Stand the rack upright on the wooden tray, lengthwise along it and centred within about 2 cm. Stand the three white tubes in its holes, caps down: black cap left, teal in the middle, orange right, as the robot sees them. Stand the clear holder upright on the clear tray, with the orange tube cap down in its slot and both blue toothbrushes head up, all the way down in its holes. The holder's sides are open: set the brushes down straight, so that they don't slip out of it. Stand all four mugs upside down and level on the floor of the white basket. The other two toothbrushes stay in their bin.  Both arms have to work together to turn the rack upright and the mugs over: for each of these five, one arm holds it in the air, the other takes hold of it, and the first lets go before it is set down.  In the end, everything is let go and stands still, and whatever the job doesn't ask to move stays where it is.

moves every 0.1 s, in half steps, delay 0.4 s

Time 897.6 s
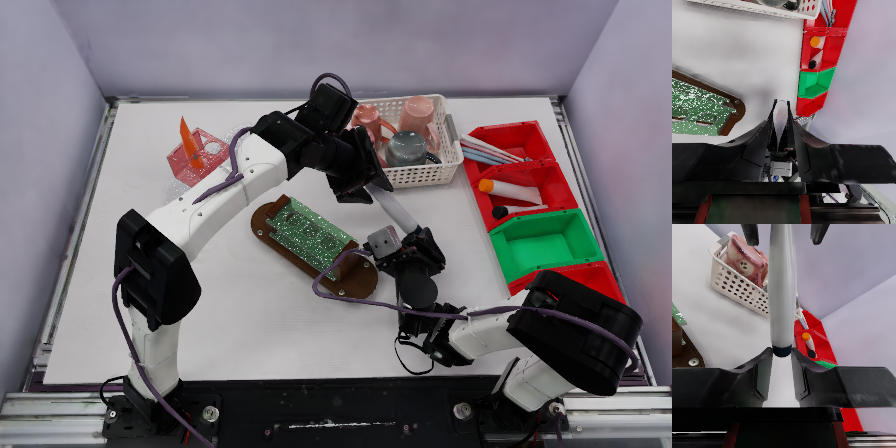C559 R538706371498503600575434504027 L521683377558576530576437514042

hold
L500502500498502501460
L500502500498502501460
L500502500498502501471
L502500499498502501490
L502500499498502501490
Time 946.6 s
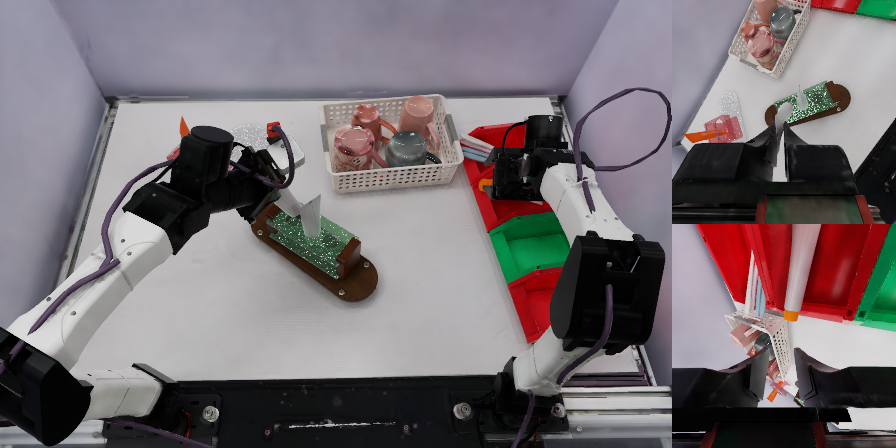C559 R576704406506584554497554416038 L475680375559556558557521421010

R502518496491504505500 L499496498
R500516493492502503500 L499496498
R498510491494502502500 L499496498
R498506491 L499496498
R498506491
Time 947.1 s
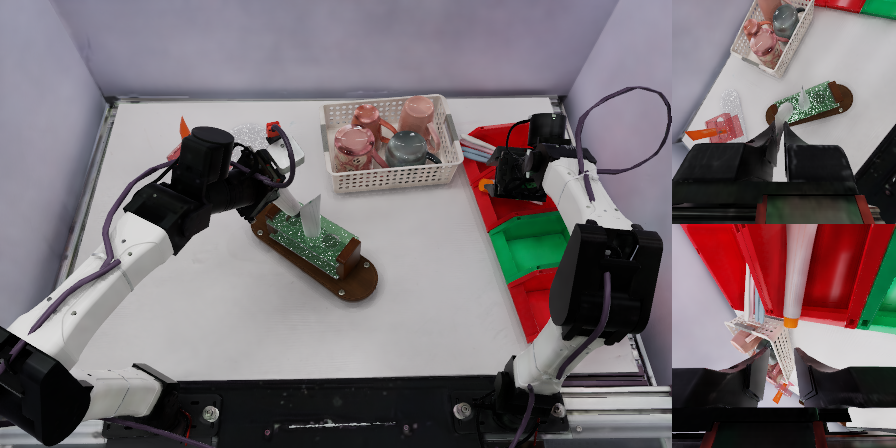C559 R578706407505586551493552415038 L475681375558556559558521422010

R500506490
R500504490
R500504490
R500504493
R499502496
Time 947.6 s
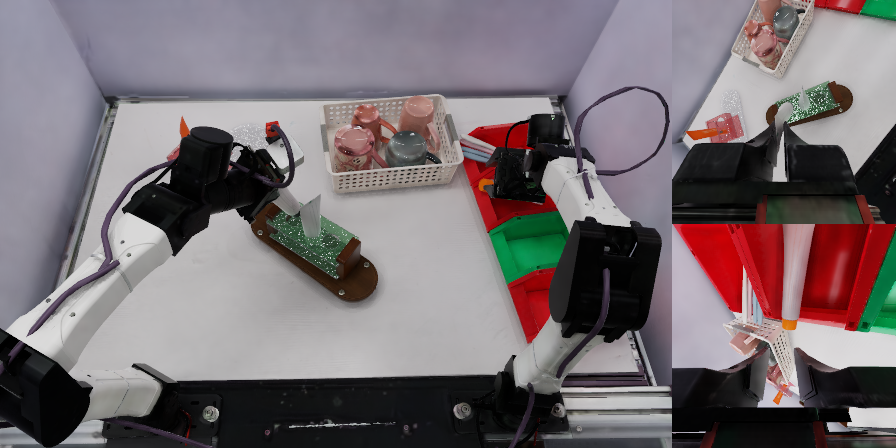C559 R578707407505586551492551414038 L475680375558556559558522422010

hold
hold
hold
hold
R501504502 L502502499
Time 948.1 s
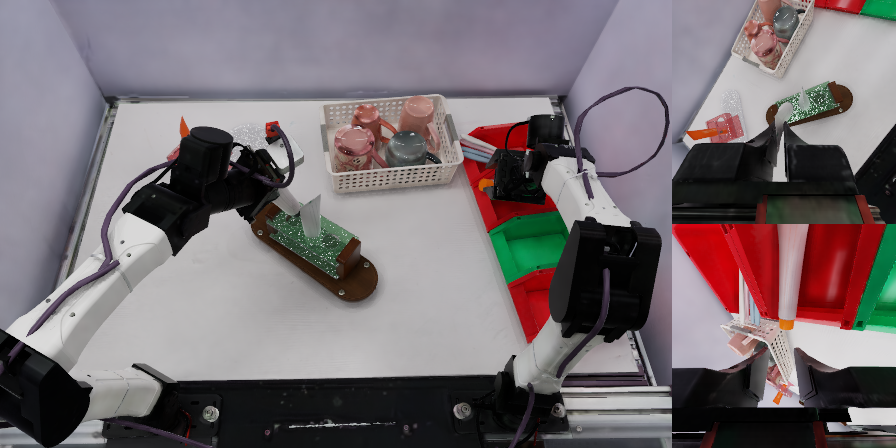C559 R578708406505587549491549413038 L475680375558556559558522422010

R500508503498500501500 L502504499500502503491
R500520507496500501500 L500508497
R500532513492500503500 L500514497499502506491
R500546520490500503500 L502520496
R501552524487502503500 L501526494499502506491
R501550524488502501500 L498534494499502506491
R500544523491500502500 L495534494
R501532514493500500500 L496528495
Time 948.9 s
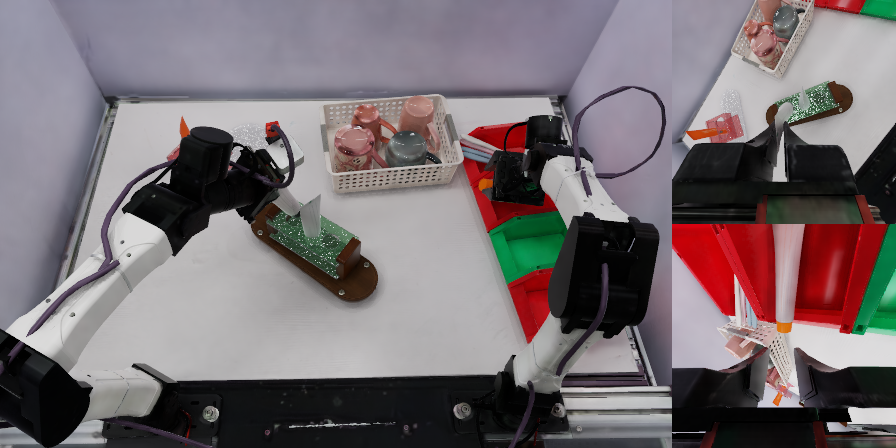C559 R578711407504588546491547412038 L475680375558556559558522422009

R501522512 L496520498507500502491
R499510508 L498522501504500505491
R499504506 L501528504499500506491
R499502506 L504532512493500510491
R499502506 L508536517487500515491
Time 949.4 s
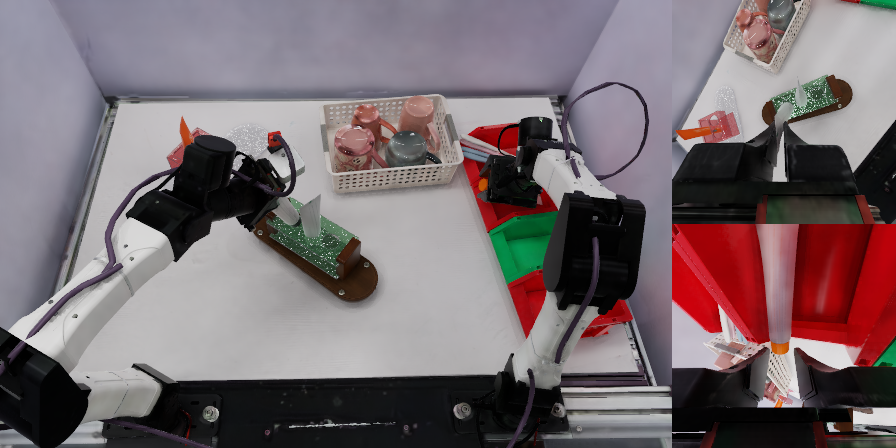C559 R578720410503592540490540409038 L474685373558558557557521421009

R501502504 L516540528476500521491
R501502504 L519546531468500527491
R501502504 L515550526465500527491
R501502504 L511556514465502527491
R501500504 L504562505467500526491
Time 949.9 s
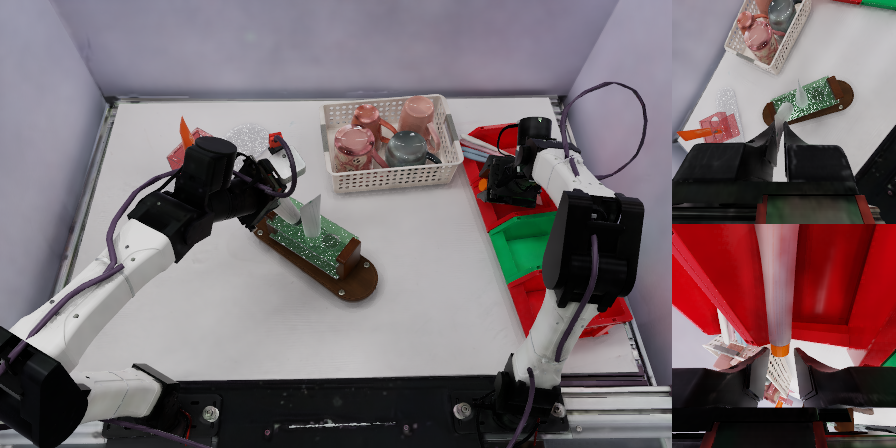C559 R578721410503592539490539409038 L476685375557559557557521421009

R501498504 L499564496470500523491
R501498504 L495570491471500522491
R501498504 L492576486471500522491
L493580488470500523491
L493584488470500523491
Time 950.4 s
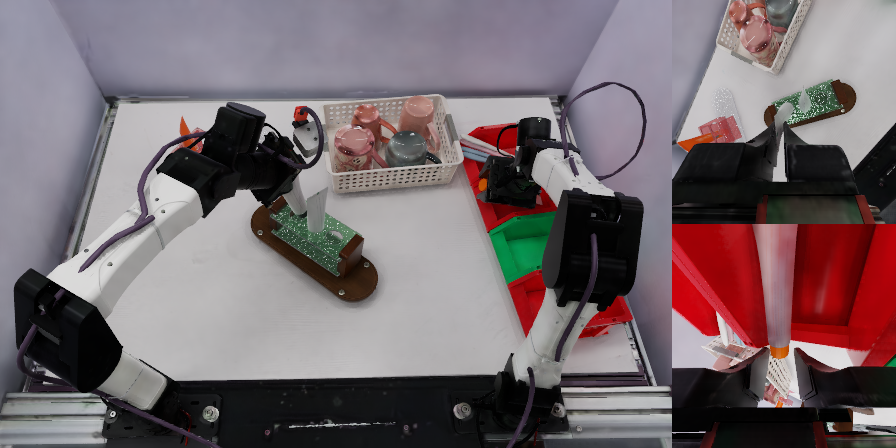C559 R578721411503592539489539408038 L480685382553569550555517419009

L492588486470500523491
R498500501 L488592481468500524491
L485592477468500524491
L481592472468500524491
L477590467470500523491
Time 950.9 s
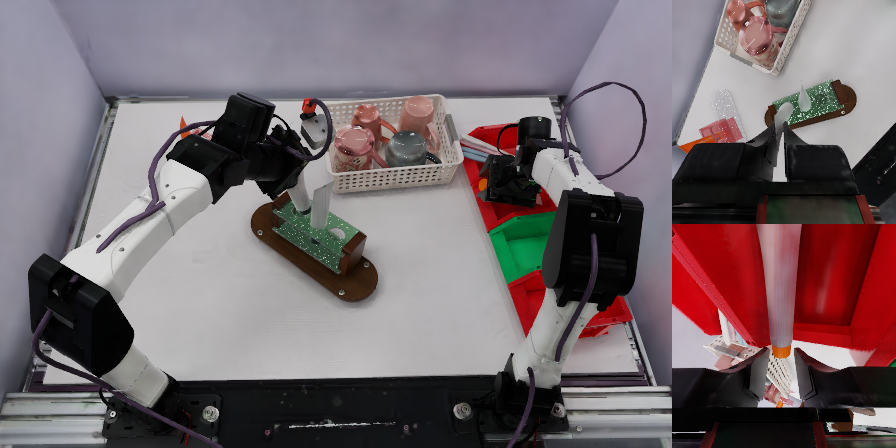C559 R578721411503592540489540409038 L482685385552571548555516418009

L478590464470500523491
L478590464470500523491
L478590464470500523491
L478588464470500523491
L478578464472500519491
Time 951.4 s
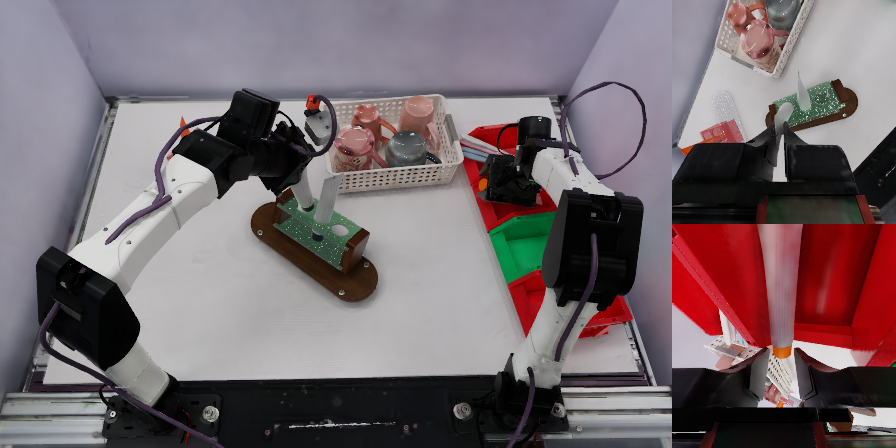C559 R578721411504592540489540409038 L483685386552571548555516418009

L480572467473500518491
L483548475480500513491
L496494498
L496488498
L497486500
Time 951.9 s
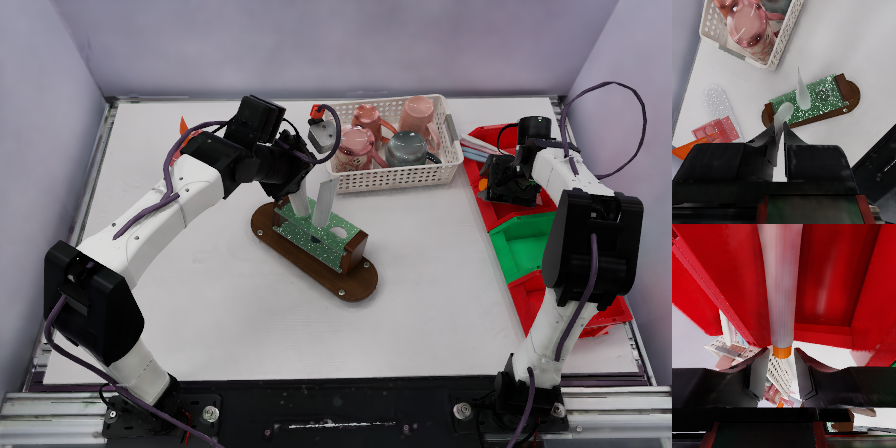C559 R578721411504592540489540409038 L480697382544581538554510416009

L497486500
L498486501
L502488506
L503488508505500496491
L505488509508500497491
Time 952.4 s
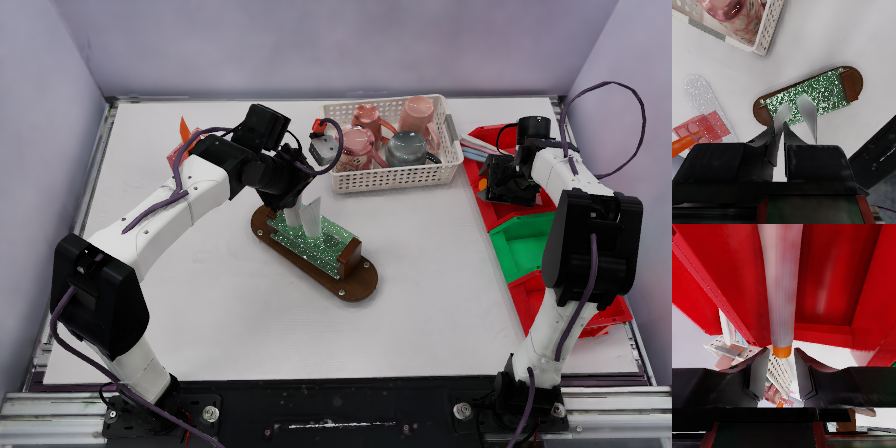C559 R578721411504592540489540409038 L479697381543583536553509416009

L506488508508500497491
L506488508508500497491
L505488509506500495491
L505488509506500495491
L505488509505500496491
L506488508505500496491
L505490506505500496491
R500500497500500500462 L505490506505500496532
R500500497498500501462 L505490506505500496532
R500500500500500500474 L504492502503500498528
R499500498500500500474
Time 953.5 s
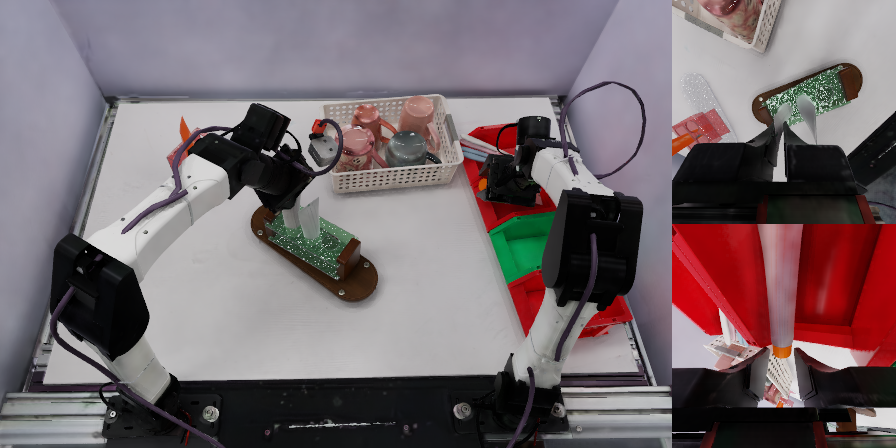C559 R578721411504592540489540409038 L479697380543583536553509416009

R500500500500500500474 L499502496
L498506497
L498506497
L498506497
L499506496
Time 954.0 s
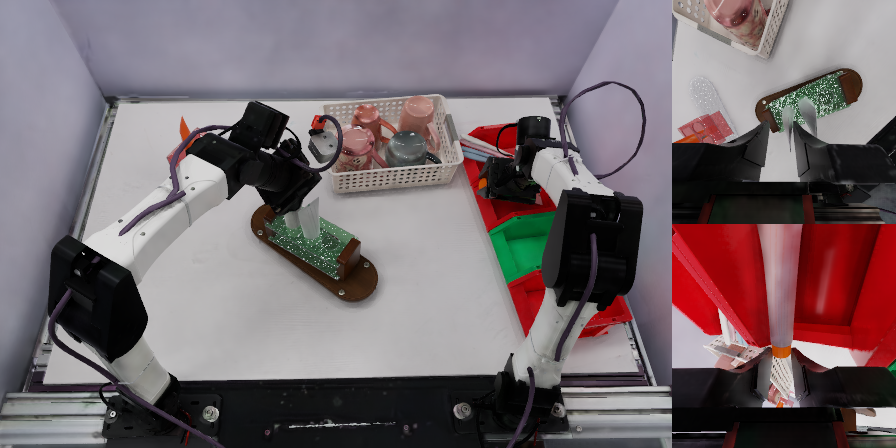C559 R578721411504592539489540409027 L480695382544581539553511416040

R499498498 L496502495
R499496498 L494498492
R497480500 L489484489
R496466498 L484472482
R490436497 L480448477
R486412498 L477428477
R482390496 L482418476497502500500
R482374493504498499490 L488418474493506498500
R479374486509492498490 L510436470484512492500
R477376477512486496490 L528454468476518488500
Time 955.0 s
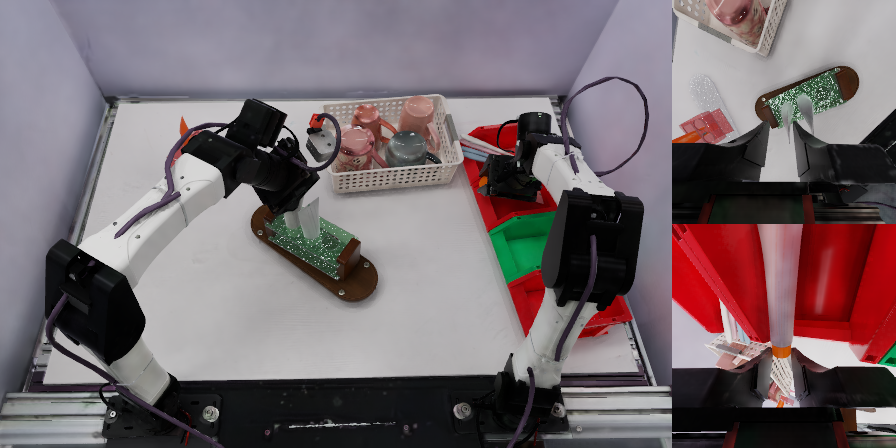C559 R578718411504592538489538408027 L479691380544581538553511416040

R470396468515476491490 L554484466467526483500
R465412461519466488490 L574508465459532479500
R461432456521456484490 L586522461453536475500
R462448451523450480490 L593516456454540473500
R463464448524446479490 L595516452454540467500
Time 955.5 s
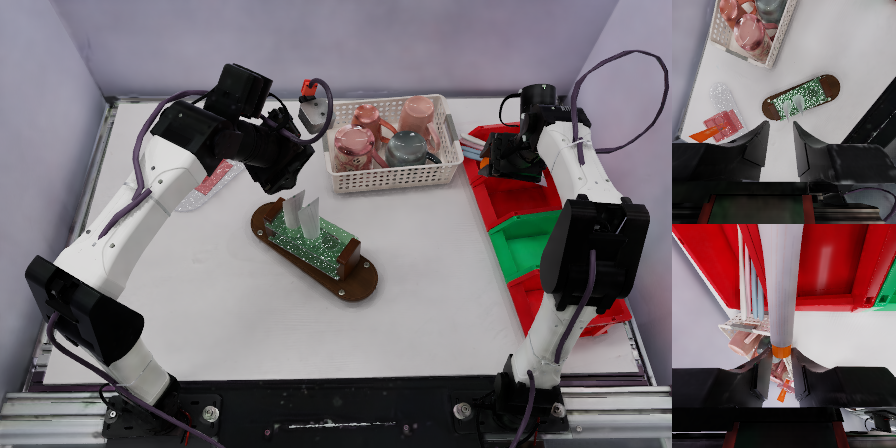C559 R573700411503592539493539408027 L482670378553576537550508414040

R462470454526444478490 L597518446454540467500
R462468461530444477490 L593526444453540465500
R463466465533444477490 L591530448454540463500
R463466465536444478490 L584530448454538463500
R466468466536444478490 L579528452456536463500
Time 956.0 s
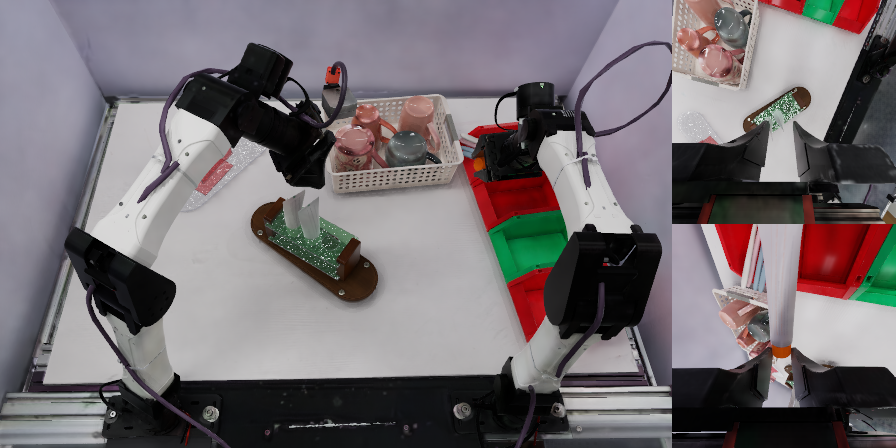C559 R566693401501588547520546413027 L496671374569571511532483407040

R467470467537444476490 L567522459462532466500
R467472467539444475490 L558520463467526470500
R468474469539444475490 L539518472474520480500
R470474470540446474490 L529516478479514486500
R474476472542446475490 L521516484483510491500
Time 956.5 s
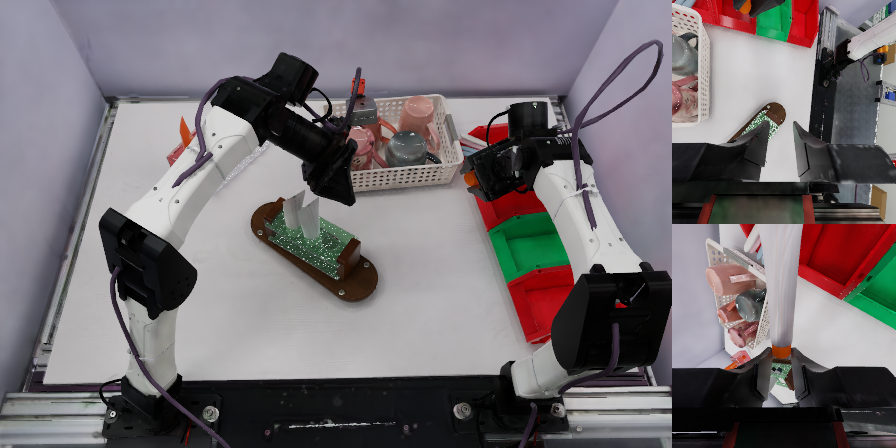C559 R560691391496582557550551430027 L510674367581556483509460409040

R474480472543446474490 L516520488484508495500
R475482474543448474490 L513522490485506497500
R473480475545448473490 L510524490483506498500
R475480477545448473490 L510522490486506498500
R476482478546450472490 L508522491487506500500
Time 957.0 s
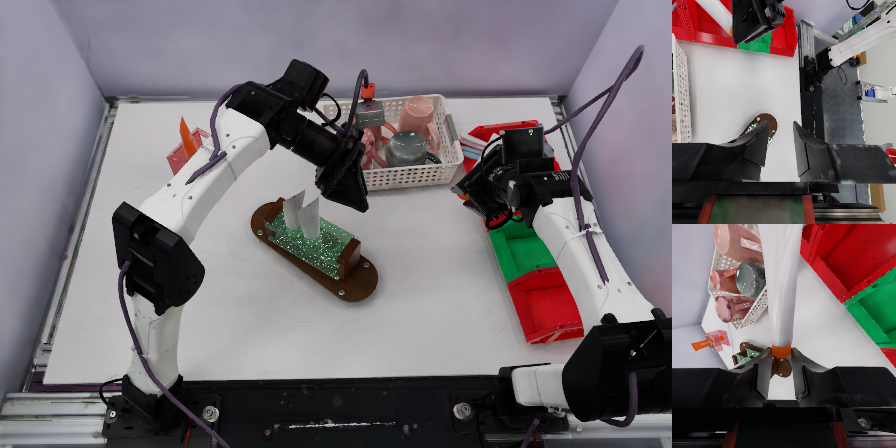C559 R556691381490574566574550455027 L513673365584548475499455411040

R477484480546450472490 L504516492490504500500
R478486481548452471490 L501508492493502500500
R475488481548452471490 L498500494
R473490481550454469490 L496498495
R463494478551454471490 L496496498
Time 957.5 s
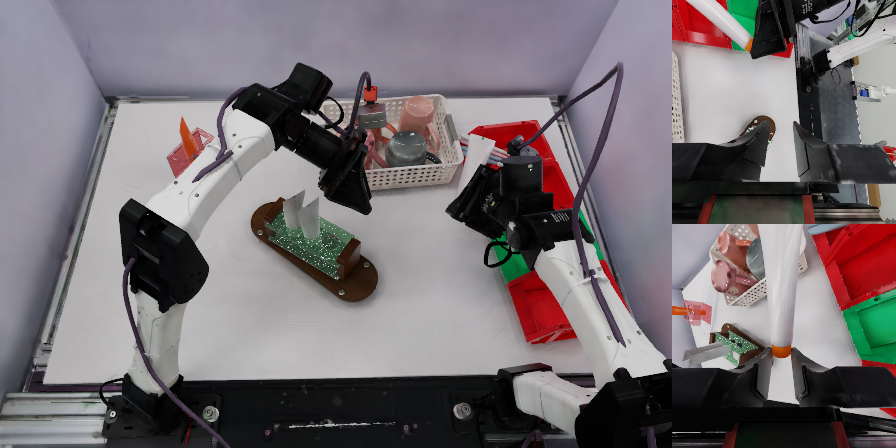C559 R553692372482565574590542486027 L515676365584546471497450413040

R456498476551456471490 L496496498
R448506469552458473490 L497496500
R446508466553462474490 L498496501
R464498482544474481490 L498496501
R471494489543480487490 L500496503
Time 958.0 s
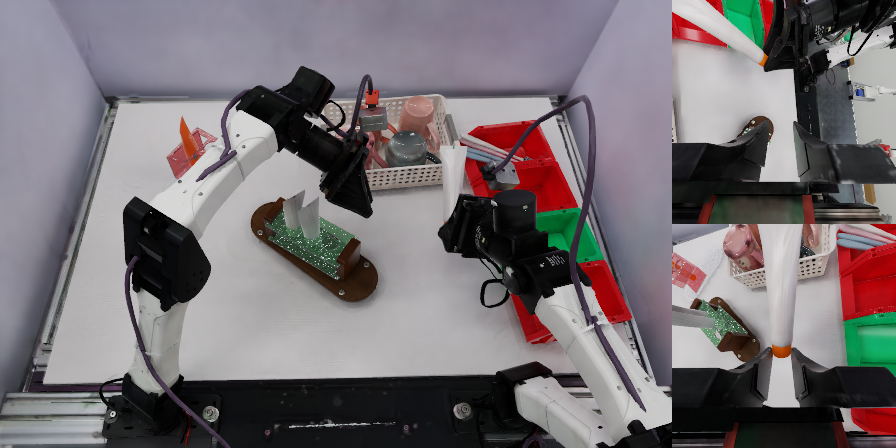C559 R548697363470554578595525519027 L515677364584545469496448415040

R478490494543486490490 L500496503
R473500488541484491490 L500496503
R477496490534488494490 L500496503
R486484501532492498490 L500496503
R486480505531496501490 L500496503
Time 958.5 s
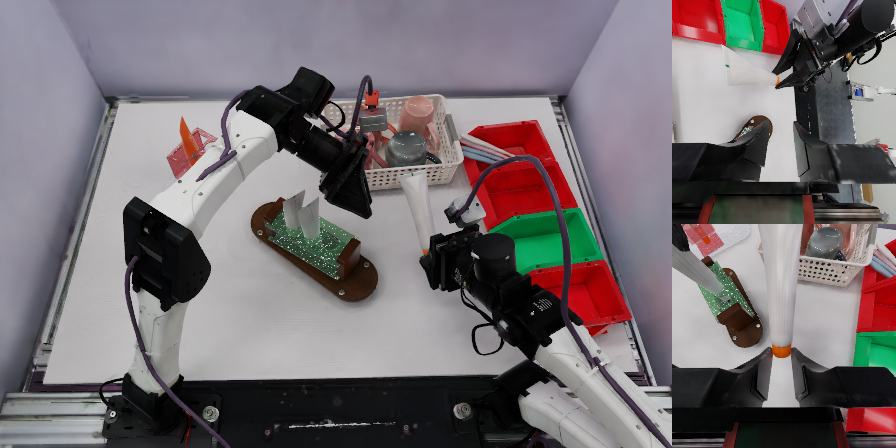C559 R541702355460546580591509540027 L515677364584545469497448415040

R486488501528494501490 L500496503
R486488498527494502490 L500496503
R488484501525496503490
R492480506524498505490
R489482506521496504490
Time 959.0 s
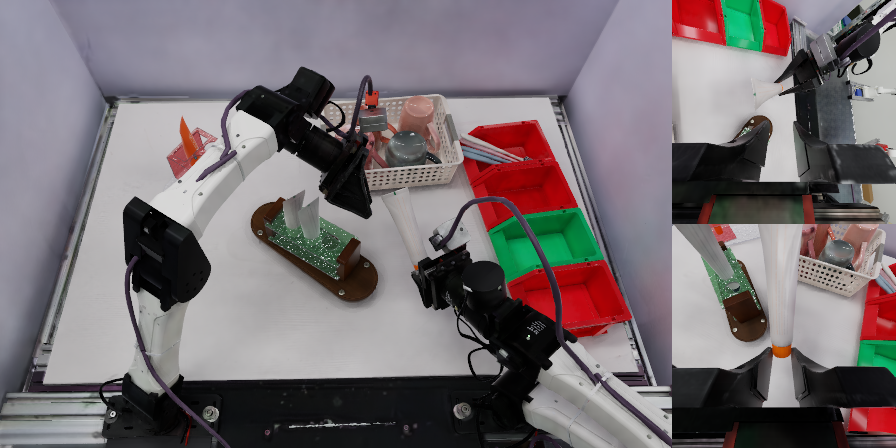C559 R537706350455539580586497550027 L515677364584545469497448415040

R491486505521496504490
R490486503519496505490
R491484505518498507490
R492480509516500508490
R494478512515502509490
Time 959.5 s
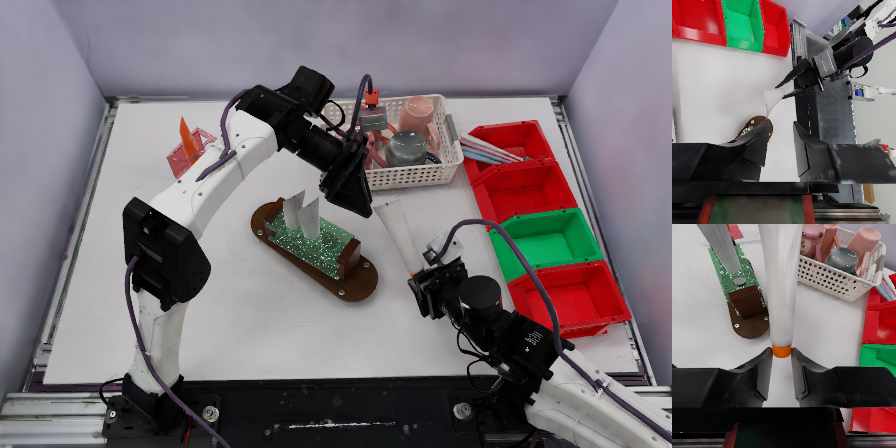C559 R536707348453535581584492553027 L515676364584545469496448415040

R494478512515500509490
R496480511513500507490
R495480509513500507490
R495480509512500509490
R495480509510500507490
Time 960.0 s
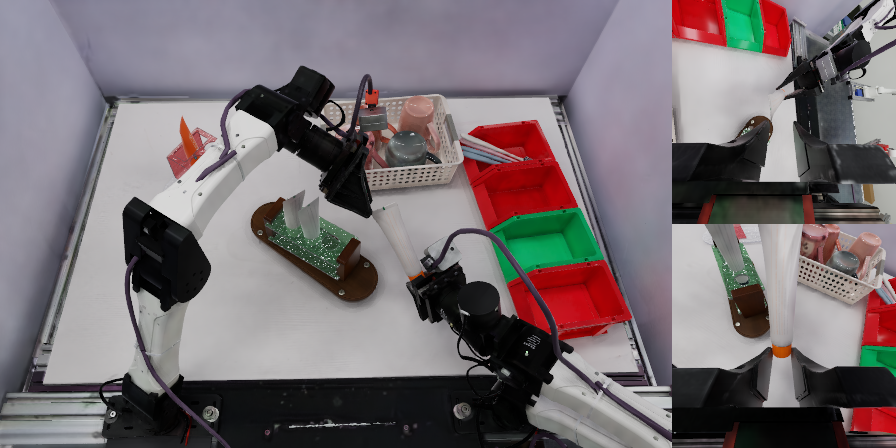C559 R535708347452534581584491554027 L515676364584545469496448415040

R495482506508500507490
R496488505
R500496503
hold
R503506500
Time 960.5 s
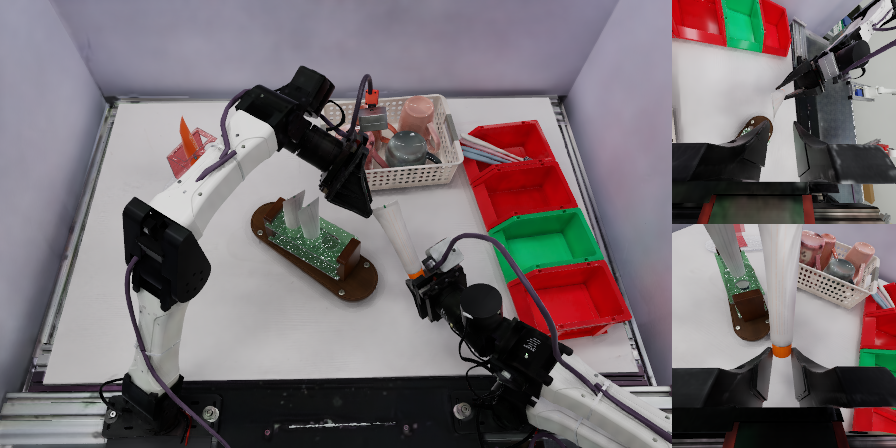C559 R535707348451529582584490554027 L515676364584545469496448415040

R502504499
R502504499
hold
R502504499
R502504499
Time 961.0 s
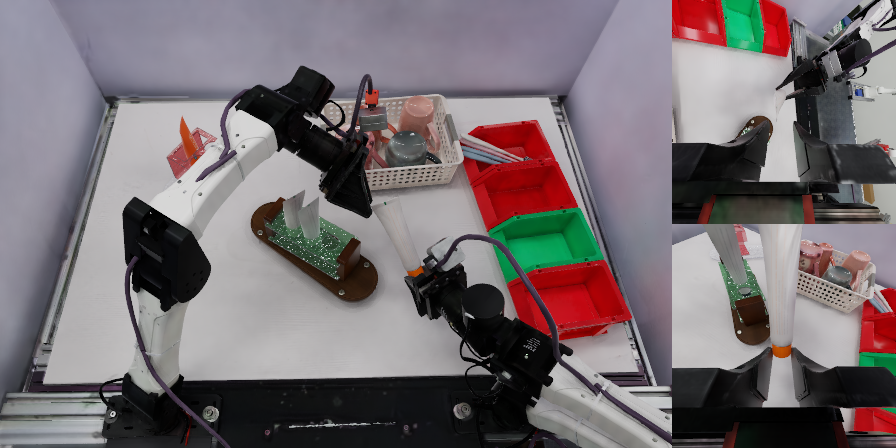C559 R534705349450526583584491554027 L515676364584545469496448415040

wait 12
L503502500
L507506500497498500500
L516514498494498499500
L526522498492498499500
L534530492490498500500
L539530488490498500500
L537530489492498499500
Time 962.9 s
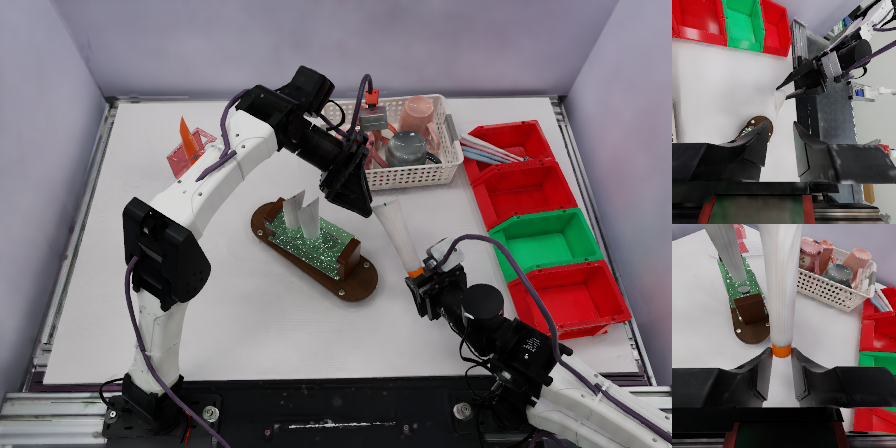C559 R534706349450527583584490553027 L515676364584545470497448414040

L528524494494498499500
L522520496
L520514497
L520516493
L520516490
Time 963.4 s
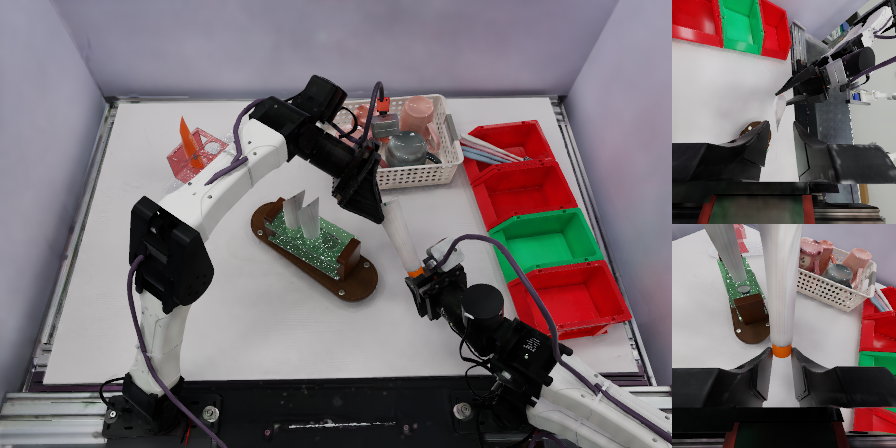C559 R534706349450527583584490553027 L521680362584543468497444417040

L514518492
L512516493
L514514495
L511512494
L508514494
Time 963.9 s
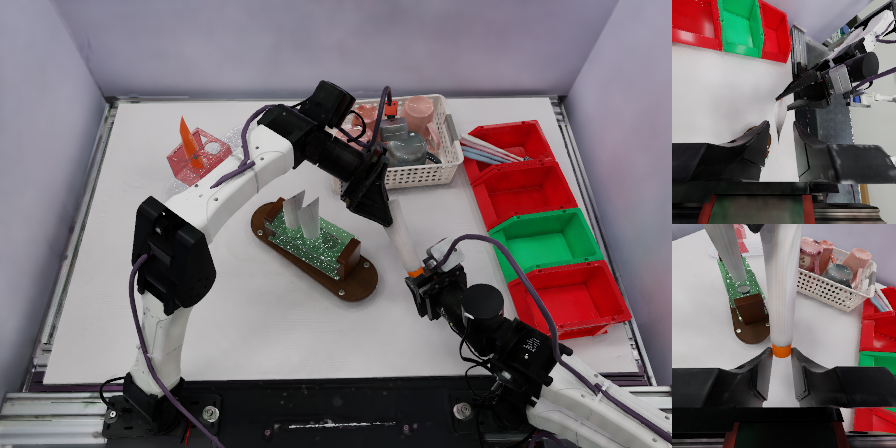C559 R534706349450527583584490553027 L524681362585543469497444417040

L504514495
L502514496
L501514494
L501512494
L501510494
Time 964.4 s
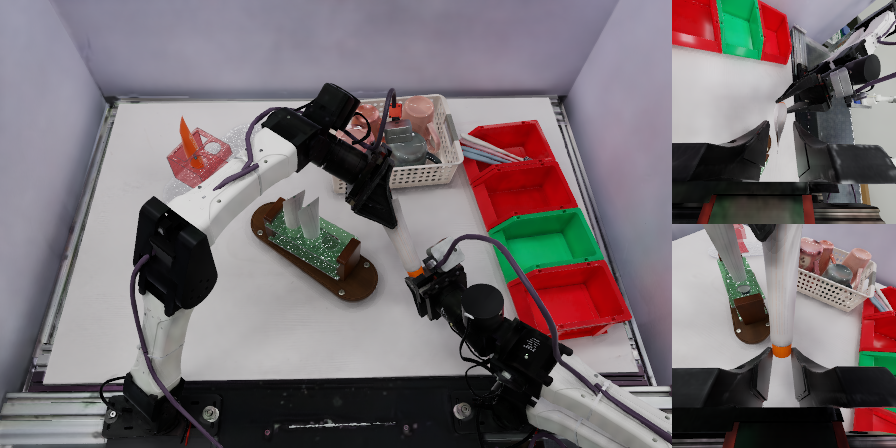C559 R534706349450527583584490553027 L526682362585543469497445417040

L502502496
hold
L500496500
L500496500
L499496498
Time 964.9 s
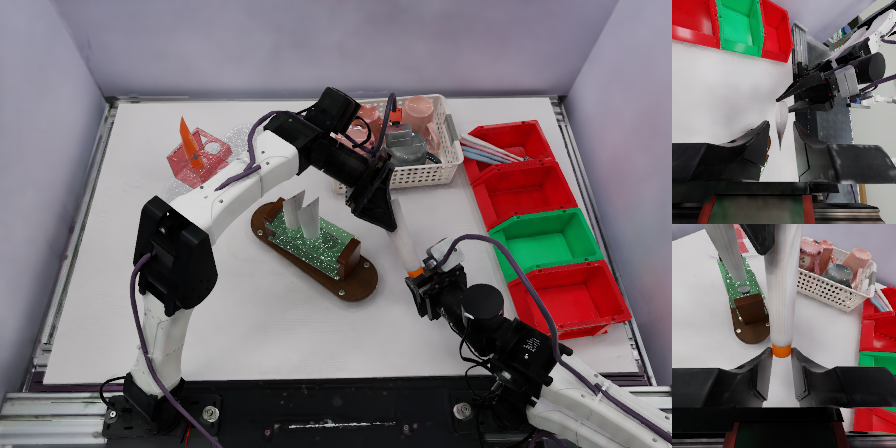C559 R534706349450527583584490553027 L526684361584543469498444417040

L499496498
L500496500
hold
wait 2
L498500501500500500460
L500500500500500500460
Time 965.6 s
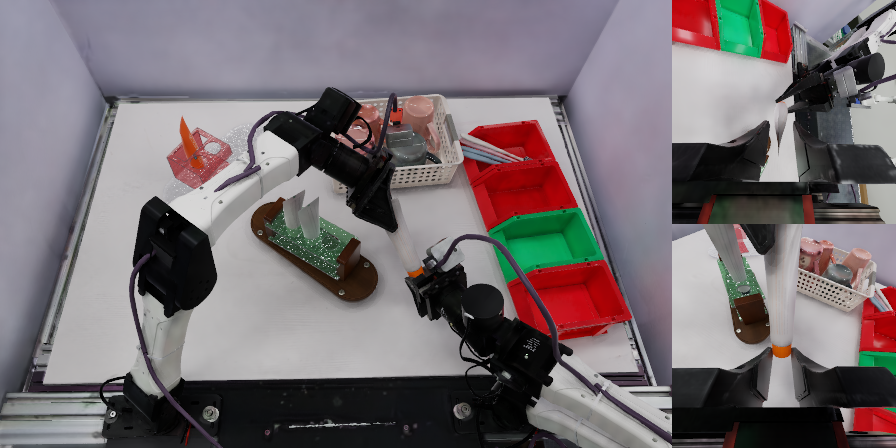C559 R534706349450527583584490553027 L526683361585543469498444417040

L500500500500500500472
L500500500499500498487
L499500498497500500488
L499498498499500498488
hold
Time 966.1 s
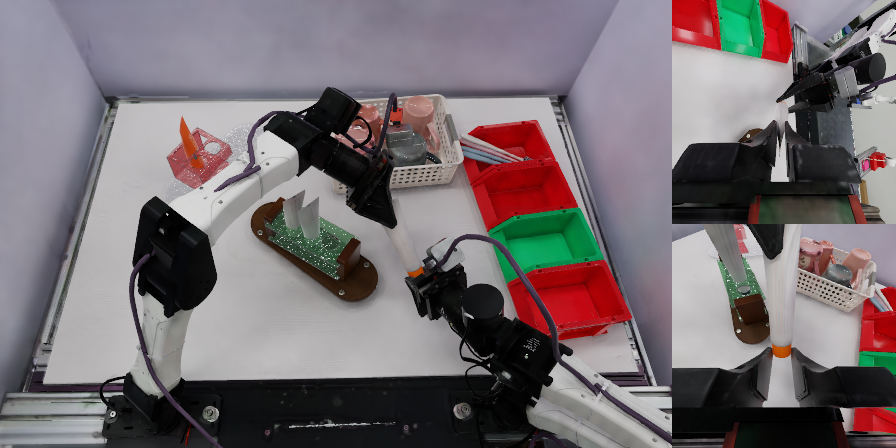C559 R534706349450527583584490553027 L526683361585544469498444417013

hold
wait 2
R500498500500500500514
R500498500500500500511
R500498500500500500511
hold
